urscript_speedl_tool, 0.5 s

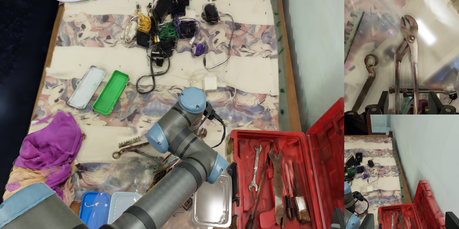R 261 429 53, 24 57 79, 97 -10 -22, 88. L 47 1061 402, -1 100 0, 71 0 -70, 54. Camera 1160, 0 90 43, 100 0 0

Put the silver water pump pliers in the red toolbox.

speedl(in_tool([0.000, 0.000, 0.000, 0.00, 0.00, 0.00]), a=5) # right
rq_move(0) # right
speedl(in_tool([-0.001, -0.001, 0.118, 0.00, 0.00, 0.00]), a=5) # left
rq_move(94) # left
